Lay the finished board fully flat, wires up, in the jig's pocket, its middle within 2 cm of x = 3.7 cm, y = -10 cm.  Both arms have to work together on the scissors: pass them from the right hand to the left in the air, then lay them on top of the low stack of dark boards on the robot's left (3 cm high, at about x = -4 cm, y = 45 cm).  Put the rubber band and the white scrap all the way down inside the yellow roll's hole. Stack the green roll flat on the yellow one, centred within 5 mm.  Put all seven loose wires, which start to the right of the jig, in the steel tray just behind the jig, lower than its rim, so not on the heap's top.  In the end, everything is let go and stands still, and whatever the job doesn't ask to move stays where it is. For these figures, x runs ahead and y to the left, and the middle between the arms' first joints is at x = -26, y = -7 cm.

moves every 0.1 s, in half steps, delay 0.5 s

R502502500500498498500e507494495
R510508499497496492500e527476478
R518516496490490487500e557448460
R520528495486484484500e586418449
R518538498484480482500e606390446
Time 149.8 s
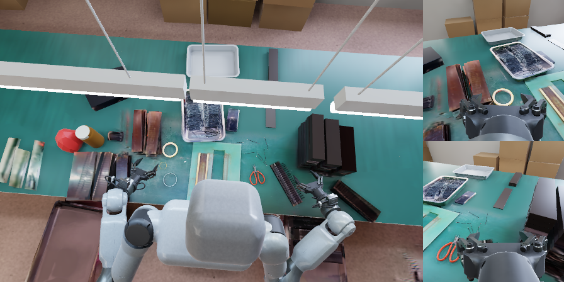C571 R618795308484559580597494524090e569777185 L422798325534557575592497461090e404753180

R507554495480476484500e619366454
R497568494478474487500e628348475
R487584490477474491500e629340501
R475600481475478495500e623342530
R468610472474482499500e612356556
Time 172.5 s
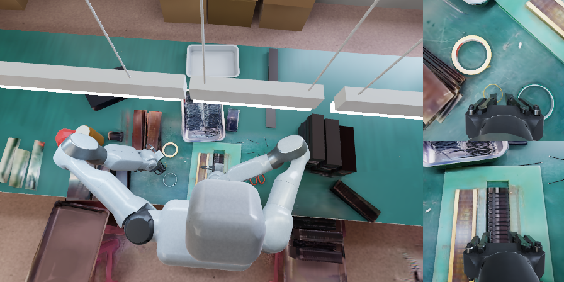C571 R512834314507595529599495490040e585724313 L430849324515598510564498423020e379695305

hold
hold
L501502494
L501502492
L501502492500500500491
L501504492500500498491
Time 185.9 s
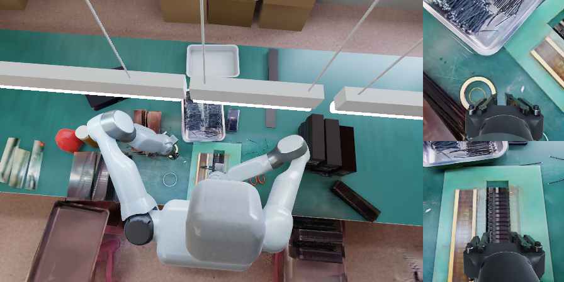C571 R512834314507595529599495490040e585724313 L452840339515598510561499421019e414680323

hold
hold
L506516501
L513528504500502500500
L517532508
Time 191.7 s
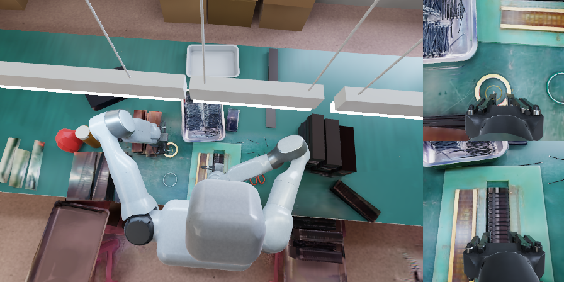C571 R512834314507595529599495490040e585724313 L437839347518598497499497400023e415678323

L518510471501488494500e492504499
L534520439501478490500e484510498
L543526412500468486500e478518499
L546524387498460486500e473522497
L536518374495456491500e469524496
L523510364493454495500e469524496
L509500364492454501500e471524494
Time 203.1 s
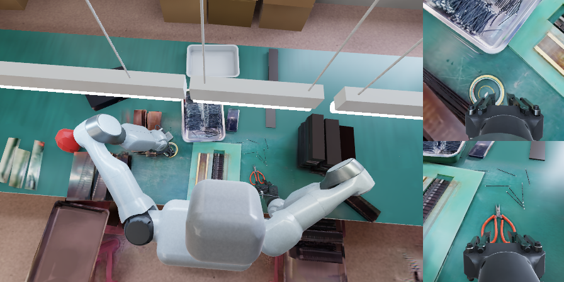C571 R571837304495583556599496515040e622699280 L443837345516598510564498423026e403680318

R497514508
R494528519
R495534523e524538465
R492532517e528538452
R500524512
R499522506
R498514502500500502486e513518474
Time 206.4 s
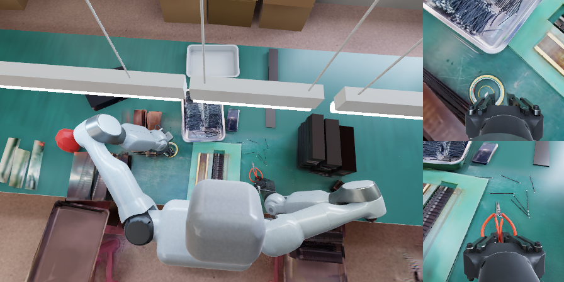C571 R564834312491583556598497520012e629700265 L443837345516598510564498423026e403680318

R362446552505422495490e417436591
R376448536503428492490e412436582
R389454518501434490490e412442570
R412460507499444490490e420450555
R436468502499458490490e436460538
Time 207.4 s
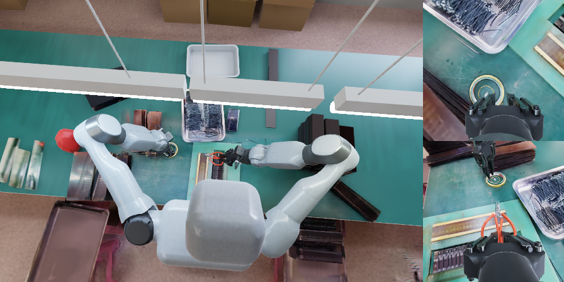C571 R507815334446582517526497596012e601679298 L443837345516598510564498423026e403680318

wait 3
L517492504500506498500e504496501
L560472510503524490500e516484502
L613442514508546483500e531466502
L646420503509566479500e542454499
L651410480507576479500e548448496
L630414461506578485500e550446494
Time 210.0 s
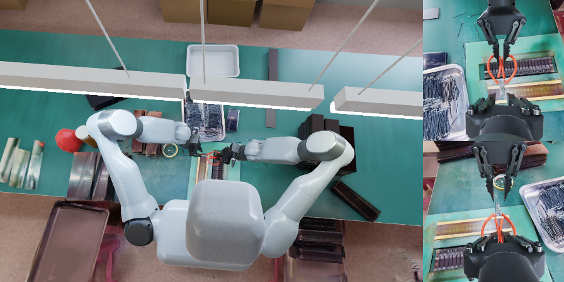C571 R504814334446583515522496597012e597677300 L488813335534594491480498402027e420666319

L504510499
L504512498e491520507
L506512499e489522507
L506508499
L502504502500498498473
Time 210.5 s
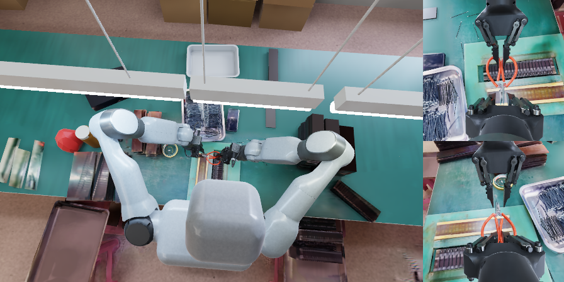C571 R504814334446583515522496597012e597677300 L490816334534594491480498402027e419670321

L500502502500498498473
L500502500500500500483
L500502500500500500488
L500502500500500500488
L500502500500500500488
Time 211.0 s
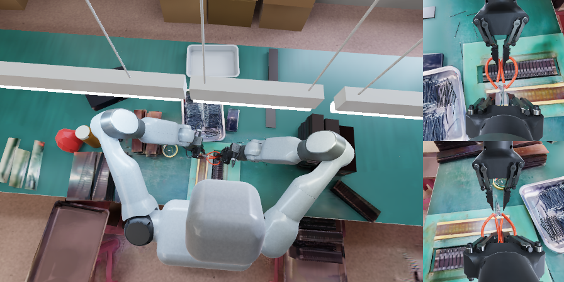C571 R504814334446583515522496597012e597677300 L491818334534594491480497402022e419672322

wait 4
R500500500500500500523
R500500500500500500523
R500500500500500500519
R500500502500500500506
hold
hold
hold
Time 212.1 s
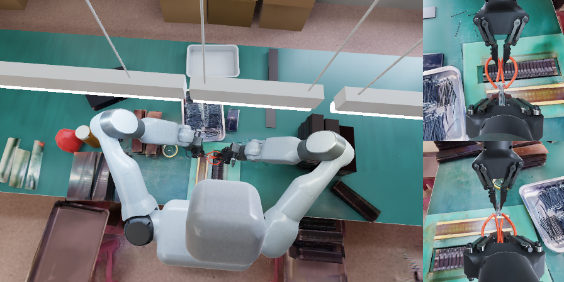C571 R505814334446583515522496598028e597677300 L491818334534594491481498402013e418673322

R510486499
R518474498
R532462498
R542456497
R538462499
R532470500
R518486500
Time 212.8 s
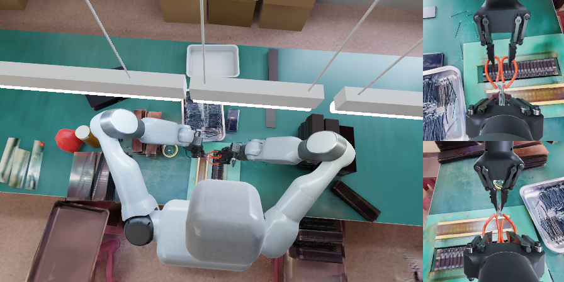C571 R506812334446583515521496598033e598675297 L491818334534594491481498402013e418673322

R508496501
hold
hold
hold
hold
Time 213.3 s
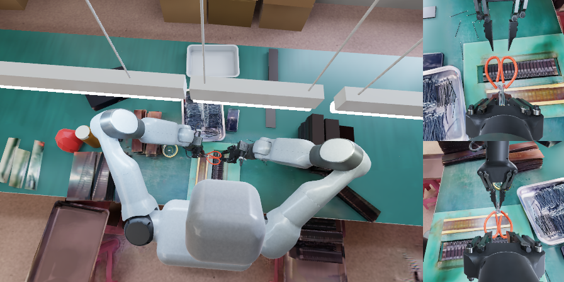C571 R513804333446583515521496598033e603669290 L491818334534594491481497402013e418673322

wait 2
L494500503500498500490e498498498
L475502507498492500490e491494493
L445504513498482502490e480486486
L414508519498472502490e467480478
L392508520498464502490e458476471
L370508521496456502490e451474464
L355504517498450500490e446472459
L342504510500442500490e441472451
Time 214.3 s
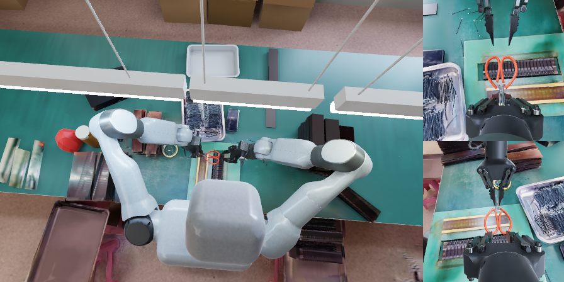C571 R513804333446583515522496598033e603669289 L486819335534594492487496401013e416671320

L334502495500436500490e436474446
L330502484500432500490e436478442
L331502472502428498490e435482438
L335504457504426498490e437488436
L341508440502426500490e437494436
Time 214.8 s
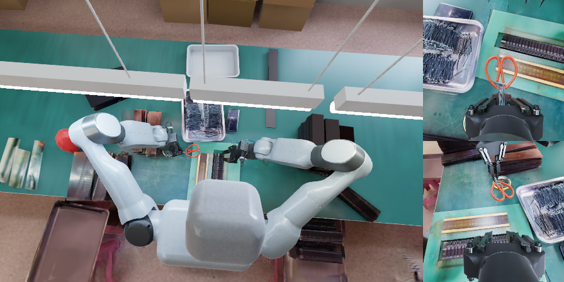C571 R513804333446583515522496598033e603669289 L453820340534594505528495404013e404665311

L351512427502426500490e441500435
L366514417502428500490e446504438
L385518404500434500490e450508442
L402520400498440500490e455512447
L419520402498444500490e462514453
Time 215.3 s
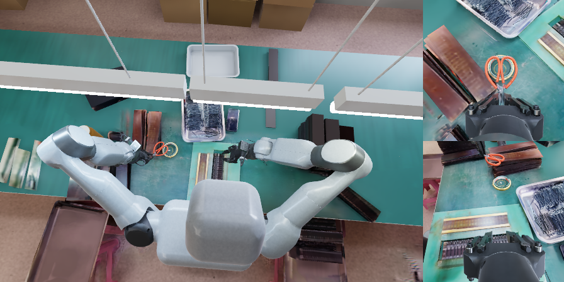C571 R513804333446583515522496598033e603669289 L411821332525593527580496440013e389661296

L438518411498452502490e469514460
L455516421496464502490e474512467
L472512441498474500490e481510476
L483506466500484500490e490506487
L494504485500494500490e495502495
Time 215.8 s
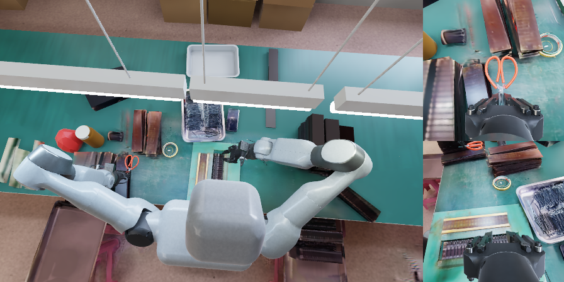C571 R513804333446583515522496598033e603669289 L382825310505593537600496494013e377662283

hold
hold
hold
hold
L496522501
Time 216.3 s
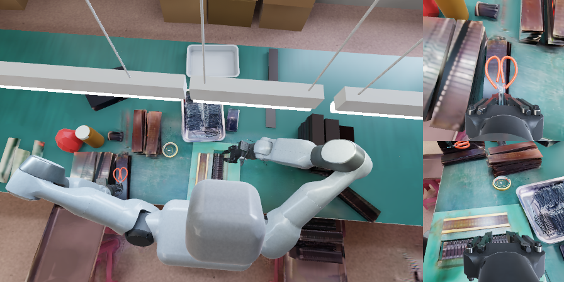C571 R513804333446583515522496598033e603669289 L375827297497594535599498514013e372665277

L492544501
L488556502500502500490
L486558502
L490544501
L496530501
L498514502500502500514
L498506498500502500510
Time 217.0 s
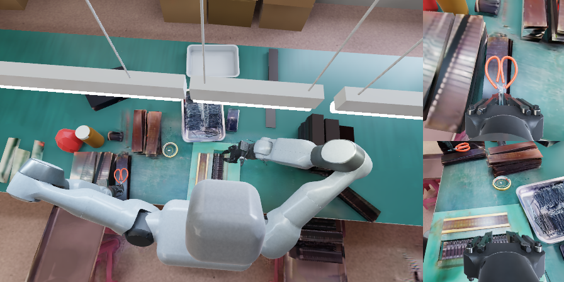C571 R513804333446583515522496598033e603669289 L374834297498593536599497514013e369671276

L498502500500502500507
hold
hold
hold
L500480498
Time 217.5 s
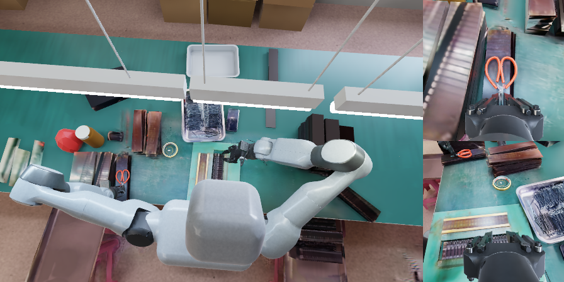C571 R513804333446583515522496598033e603669289 L373841297498593536599498513021e365679274

L500458498
L513438494
L530432486
L540448483
L538466483
L523484489
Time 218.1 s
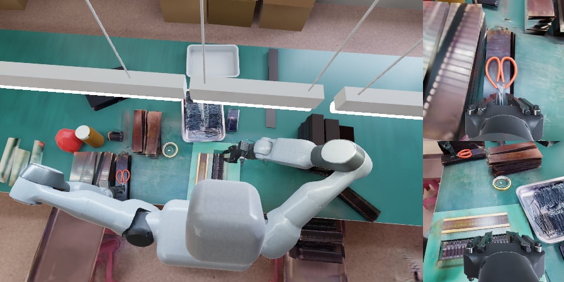C571 R513804333446583515522496598033e603669289 L373837297498593536599497513021e367675275

L507494495
hold
hold
hold
hold
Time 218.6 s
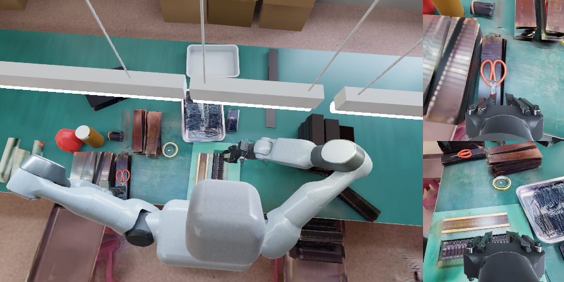C571 R513804333446583515522496598033e604669289 L380826294498593535599497512021e373665278

R531514520500514500500e513510492
R615556560496552499500e543534476
R726614578491594493500e575562456
R813660536484614484500e589580438
R707610493486570488500e557554456
R682598454486558488500e545546458
R654576456491550489500e534536463
R605556456491532491500e523524475
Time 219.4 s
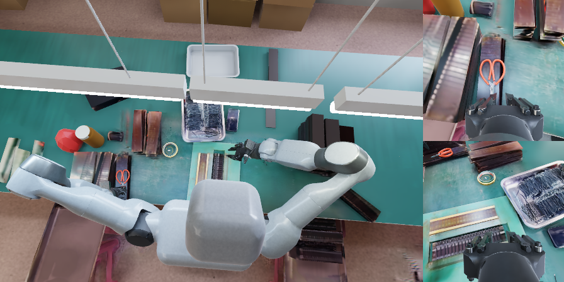C571 R536814344456584531553496585033e609674285 L380826294498593536599497513021e373664278

R523514487498508498500
hold
hold
hold
R493514507500500500520
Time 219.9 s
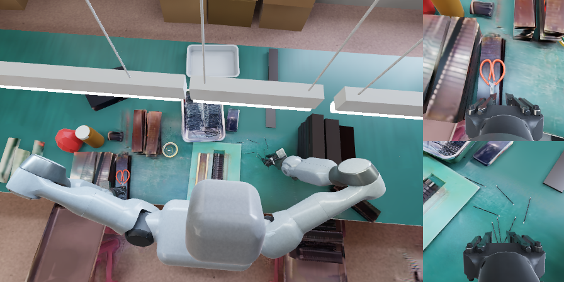C571 R583838337484591538588495547033e621685276 L380826294498593536599497513021e374664278

R490528513500500500520
R490538515500500500514
R490538515
R493530509
R497520504
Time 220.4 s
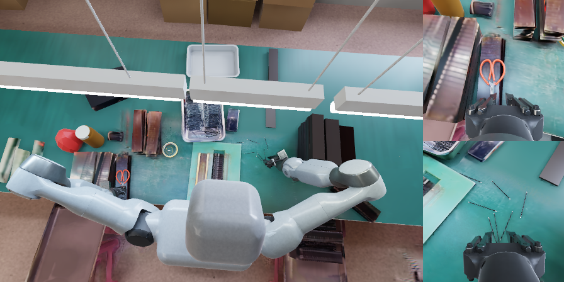C571 R582838338484591538588495547039e621687276 L380826294498593536599497513021e374664278

R500510502500500500488
R500504502500500500488
R500500502500500500491
hold
hold
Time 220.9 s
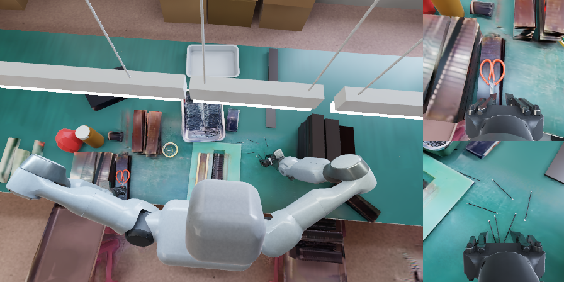C571 R580846340484591538588496547053e620692281 L380826294498593536599497513021e374664278

hold
hold
R500502500500500500487
R500502500500500500487
R500502500500500500478
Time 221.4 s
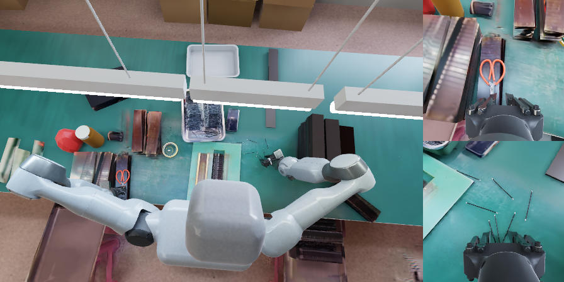C571 R580846341484591538588496547041e619693282 L380826294498593536599497513021e374664278

R500504498498500500484
R500504498498500500475
R500506498500500500482
R500504498500500500491
R500502500500500500494
R498480500500500500494
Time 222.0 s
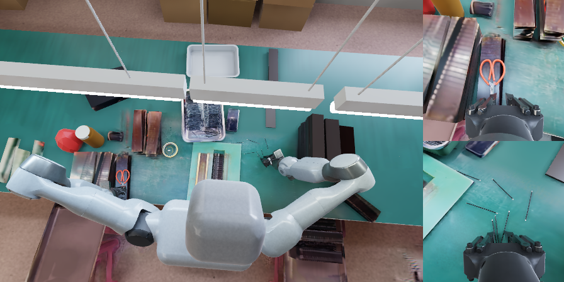C571 R580846341484591538588496547018e619693282 L380826294498593536599497513021e374664278

R498460498500500500494
R487436510
R478426515
R474434519
R480450517
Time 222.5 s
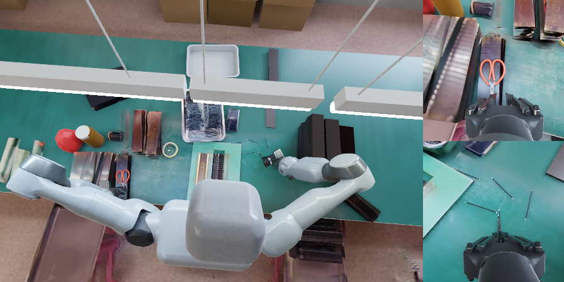C571 R580846340484591537588496547007e619691281 L380826294498593536599497513021e374664278

R491472509
R497488506
R502498502
hold
hold
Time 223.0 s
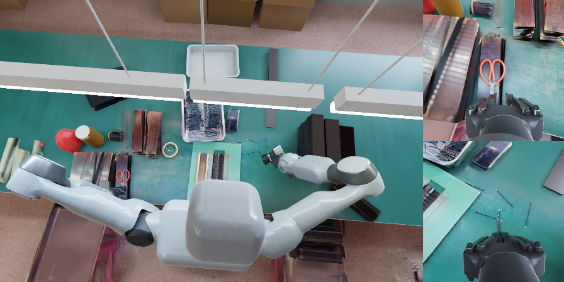C571 R576832341484591538588496547007e620684277 L380826294498593536599497513021e374664278

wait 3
R496498515502496498494e495500509
R478494549503480496494e480500533
R445490592507458493494e458504568
R403490625509442493494e436514597
R354496636509430491494e414530616
R305502628507424493494e395550625
R261508604504426498494e382568620
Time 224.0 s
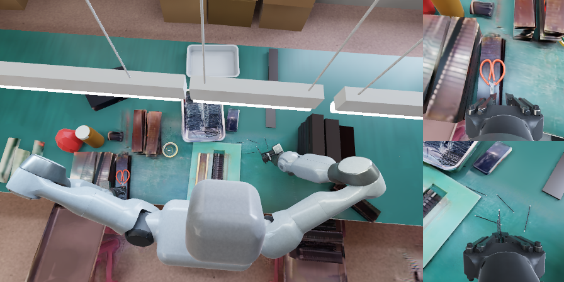C571 R574830345483591538585494552007e616683281 L380826294498593536599497513021e374664278

R239512572500432502494e377582607
R239512538497442506494e378588586
R268510512497454506494e389584565
R316508496497468506494e411570542
R382506489497482506494e443546524
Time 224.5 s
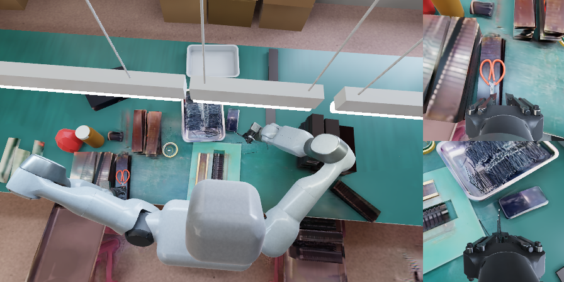C571 R536829376469590529542486590007e598691302 L380826294498593536599497513021e374664278

R449504493497492504494e475522509
R488504498
hold
R496500497
R496500497
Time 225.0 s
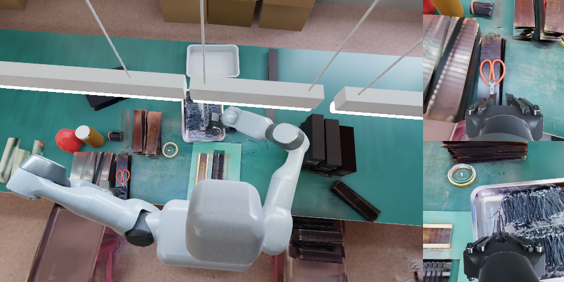C571 R486830380457589513508489599007e576706318 L380826294498593536599497513021e374664278

R496500497
R498500498
hold
hold
R490516499
R480530499
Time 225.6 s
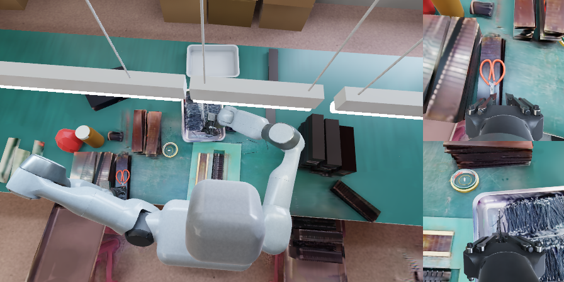C571 R485830380456589512507490599007e574708319 L380826294498593536599497513021e374664278

R475542495
R475546497
R484542498
R492538499e496544499
R500522500500500498514e505532495
R500510498500502500510
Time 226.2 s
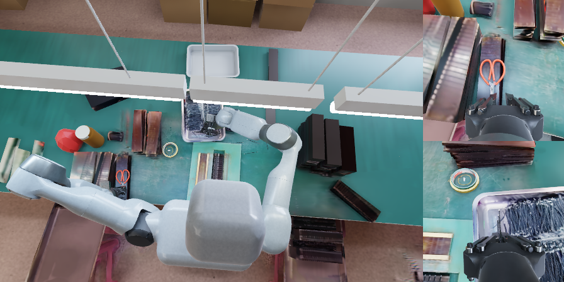C571 R482835379456589512507490599007e571712319 L380826294498593536599497513021e374664278

R502500504500502500508
R504500501
R506500501
R504500501
R504478501
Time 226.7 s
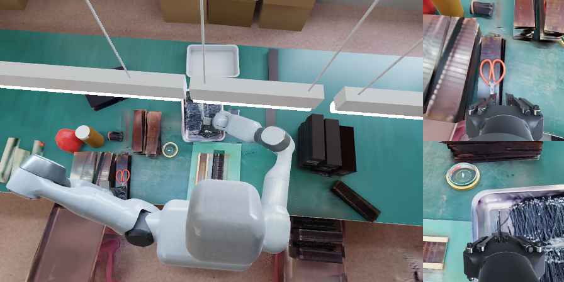C571 R479842379456589512506489599015e569719320 L380826294498593536599497513021e374664278

R502456500
R514428502
R530418500
R540434501
R542454499
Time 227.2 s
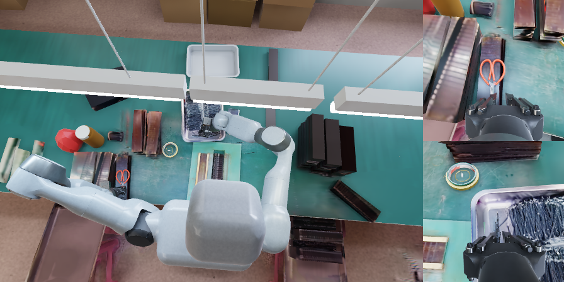C571 R480841378457589512507490599016e570717319 L380826294498593536599497513021e374664278

R526478499e531492488
R514492502e517502494
hold
hold
hold
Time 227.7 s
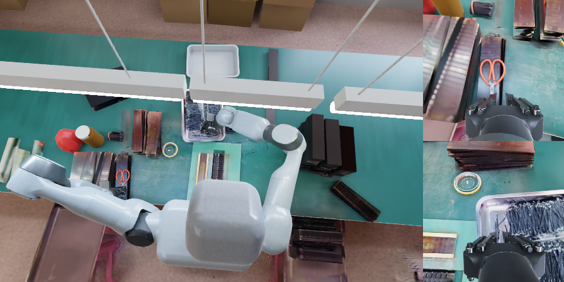C571 R485826377456589512507490599016e577709318 L380826294498593536599497513021e374664278

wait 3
R525504503e517504494
R590514509500498502500e555512475
R676530505498494502500e600520449
R756548487496494499500e627524423
R787558457493496493500e631524406
R763554432491496489500e609518409
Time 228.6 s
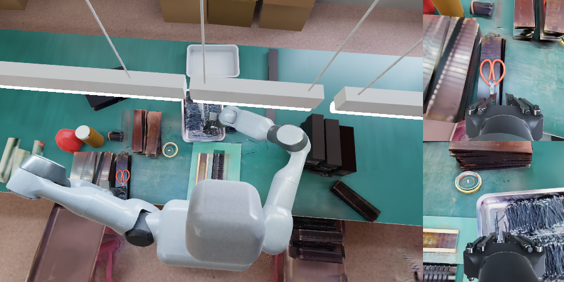C571 R488825378456589512506490599016e585709314 L380826294498593536599497513021e374664278

R678536441491498493500e570512434
R579516474e530506470
R518504496
hold
hold
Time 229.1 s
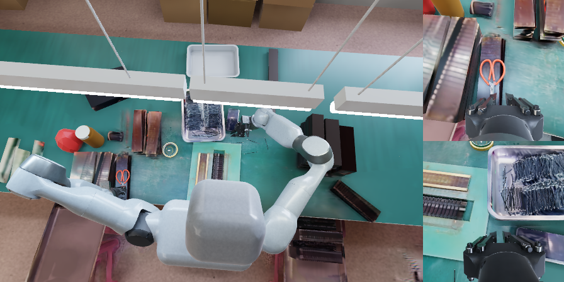C571 R542836369458591504495494600016e604713302 L380826294498593536599497513021e374664278

hold
R492514501
R484528500
R477538497
R477538497500502500500
R484528498
R492520497
